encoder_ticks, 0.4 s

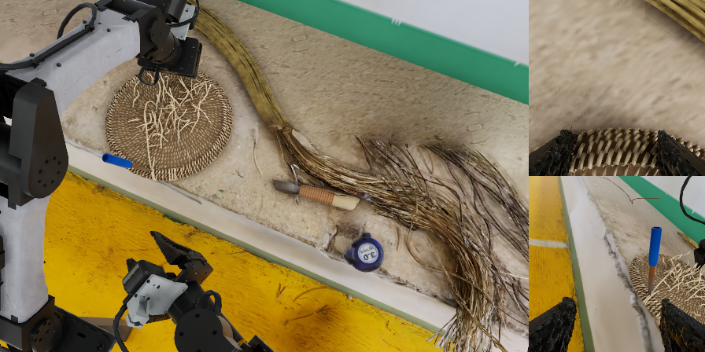R joints 74 120 56 55 6 -18, 177 204 111, 39 91 -16, 89 -33 33, 56. L joints 2 134 108 -44 -4 -10, 533 349 21, 34 8 -94, 21 -98 -1, 55. Camera 153 2 749, 30 13 -94, 40 -92 0
2885,3413,2687,2669,2120,1842,56,2068,3572,3276,1553,1997,1932,55

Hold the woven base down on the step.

2885,3413,2687,2668,2120,1842,55,2049,3594,3352,1485,2051,2058,55
